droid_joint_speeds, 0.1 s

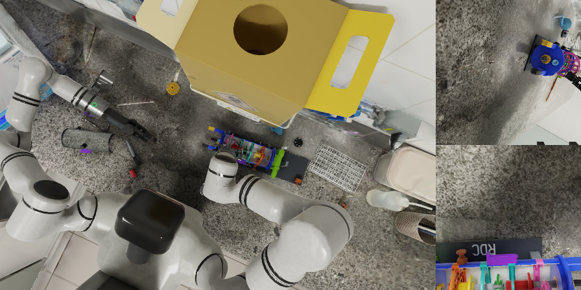R joints -67 -59 7 -115 -81 -51 -266, 300 -82 120, 26 3 -96, -8 100 1, 4. L joints -13 -72 89 78 53 102 -204, 222 168 172, -13 -90 -43, 35 -44 82, 30. Camera 216 -84 933, 10 4 -99, 41 -91 0

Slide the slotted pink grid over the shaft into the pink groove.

[0.00, -0.01, -0.01, -0.01, -0.02, 0.01, 0.02, 1.00, 0.11, 0.35, -0.10, 0.13, 0.03, 0.12, -0.06, 0.50]
